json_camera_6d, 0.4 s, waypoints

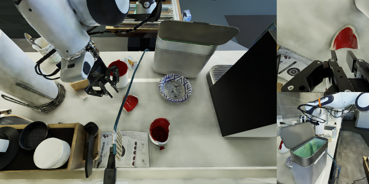R -99 1 493, 28 56 78, 71 -67 22, 26. Camera 557, 0 -46 -89
{"arm": {"position": [-0.099, 0.001, 0.493], "rotation": [-0.641, -0.496, 0.585, 0.713, -0.667, 0.216], "gripper": 0.026}}

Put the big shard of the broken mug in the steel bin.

{"arm": {"position": [-0.065, 0.065, 0.531], "rotation": [-0.624, -0.400, 0.671, 0.669, -0.717, 0.195], "gripper": 0.026}}
